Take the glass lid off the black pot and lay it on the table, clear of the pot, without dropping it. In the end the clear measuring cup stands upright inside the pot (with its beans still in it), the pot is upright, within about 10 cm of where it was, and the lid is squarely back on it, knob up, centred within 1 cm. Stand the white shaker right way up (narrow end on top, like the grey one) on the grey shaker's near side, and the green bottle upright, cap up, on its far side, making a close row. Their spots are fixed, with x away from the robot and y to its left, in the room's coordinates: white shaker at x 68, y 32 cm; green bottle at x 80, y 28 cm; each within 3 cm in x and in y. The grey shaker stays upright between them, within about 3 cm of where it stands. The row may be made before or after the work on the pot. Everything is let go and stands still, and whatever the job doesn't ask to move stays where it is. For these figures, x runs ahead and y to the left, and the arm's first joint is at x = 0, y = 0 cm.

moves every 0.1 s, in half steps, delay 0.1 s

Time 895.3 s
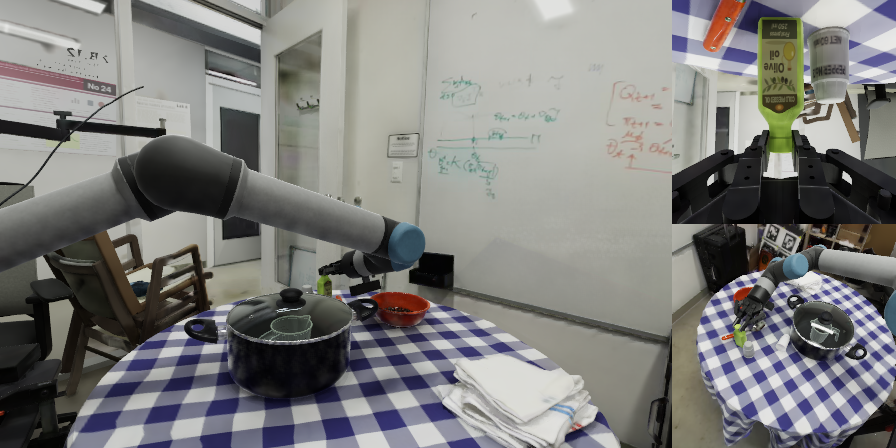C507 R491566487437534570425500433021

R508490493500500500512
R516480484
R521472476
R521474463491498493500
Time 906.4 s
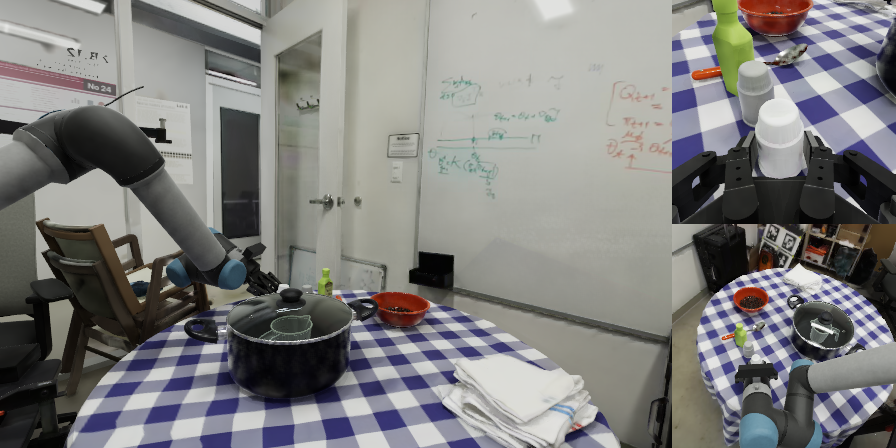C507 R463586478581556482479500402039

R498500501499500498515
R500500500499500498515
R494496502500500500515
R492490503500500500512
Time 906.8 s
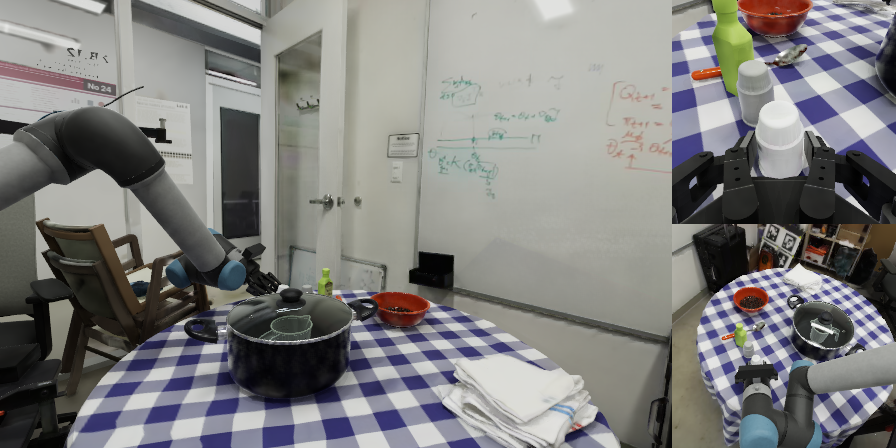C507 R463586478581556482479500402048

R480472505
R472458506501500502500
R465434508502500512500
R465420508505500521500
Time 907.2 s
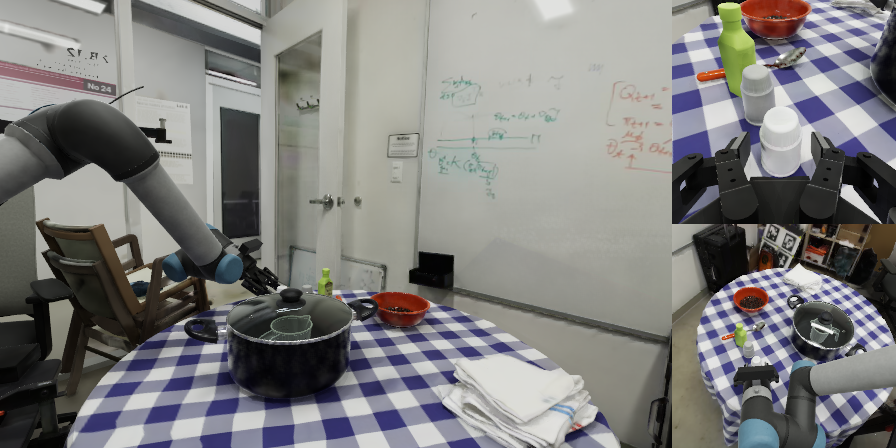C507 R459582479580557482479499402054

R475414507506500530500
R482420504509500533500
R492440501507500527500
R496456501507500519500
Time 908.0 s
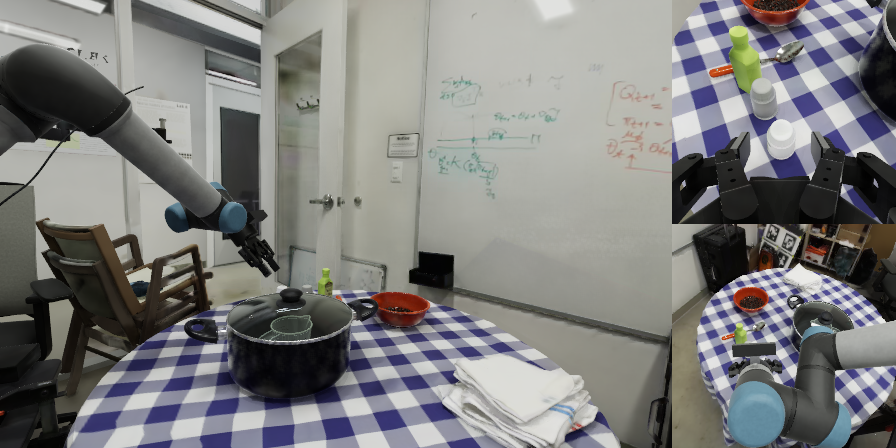C507 R455566480564575486479499402054

R500492500
R500494500
R500496500
hold
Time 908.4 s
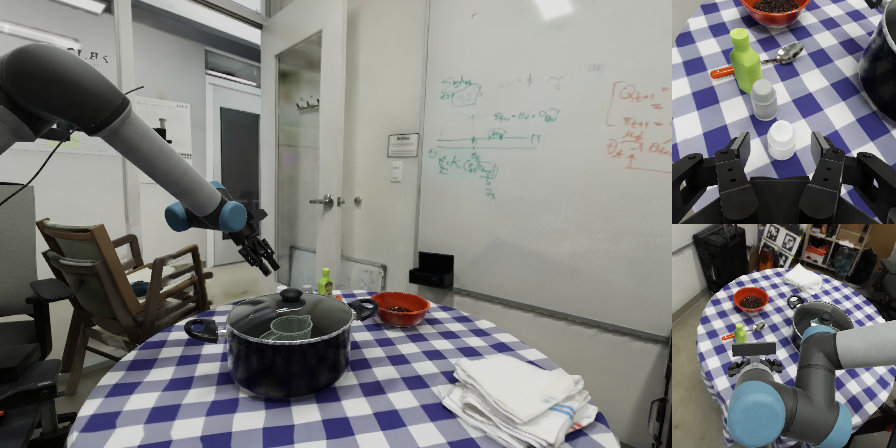C507 R455565480564575486479500402054

hold
hold
hold
hold
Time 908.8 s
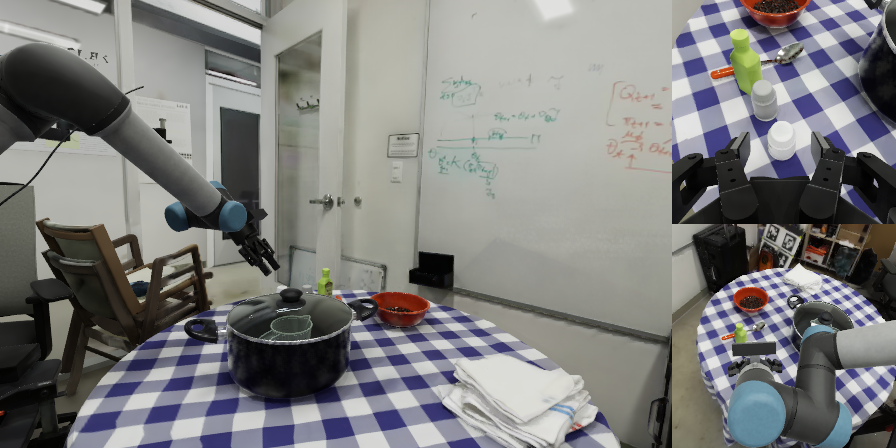C507 R455565480564575486479500402054

hold
hold
hold
hold
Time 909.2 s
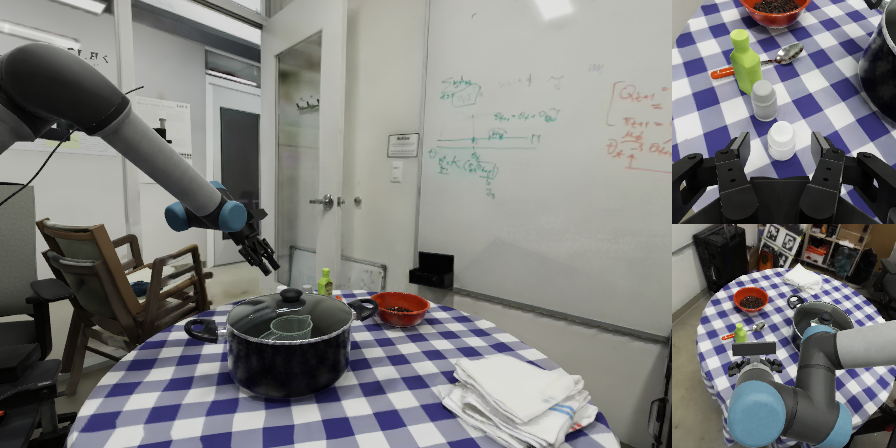C507 R455565480564575486479500402054

hold
hold
hold
hold
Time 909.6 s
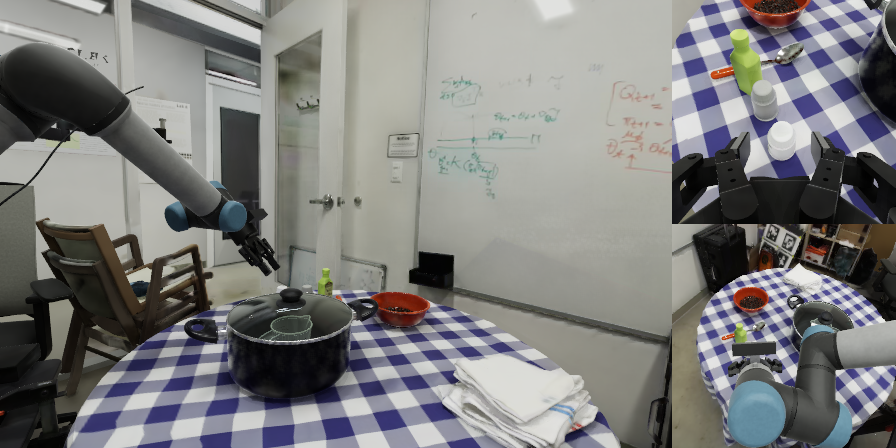C507 R455565480564575486479500402054

done
